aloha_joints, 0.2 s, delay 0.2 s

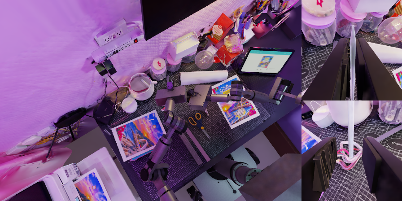R joints 154 -95 -108 -68 21 61 29, 516 76 137, 58 56 -60, 47 -82 -31, 30. L joints 24 78 -57 -81 -38 67 -42, 590 88 210, 50 -53 -68, -45 -83 32, 5. Camera 423 332 1151, 16 -10 -98, -56 -83 -1
[0.427, 1.366, -0.994, -1.417, -0.668, 1.178, -0.740, 0.08, 2.687, -1.666, -1.878, -1.188, 0.373, 1.059, 0.500, 0.42]

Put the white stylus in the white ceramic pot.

[0.390, 1.336, -1.002, -1.341, -0.661, 1.159, -0.715, 0.00, 2.622, -1.623, -1.848, -1.455, 0.372, 1.247, 0.538, 0.41]
